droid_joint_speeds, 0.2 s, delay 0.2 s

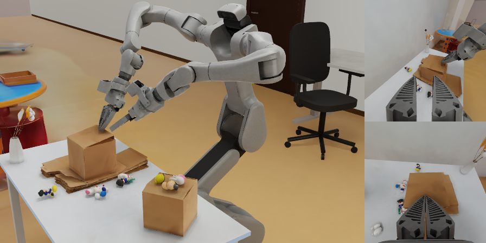R joints 61 -67 -152 -132 130 -15 -48, 376 -236 217, 50 2 -86, 10 -99 3, 0. L joints -23 66 103 -127 -89 30 3, 389 -25 300, 40 -67 -62, -84 -53 4, 56. Base. Camera 1037 1453 897, -51 -79 -34, -84 54 0

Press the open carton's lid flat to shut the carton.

[-0.10, 0.00, -0.03, 0.02, -0.10, 0.07, 0.04, 1.00, 0.00, 0.00, 0.00, 0.00, 0.00, 0.00, 0.00, 0.53, 0.000, 0.000, 0.00]
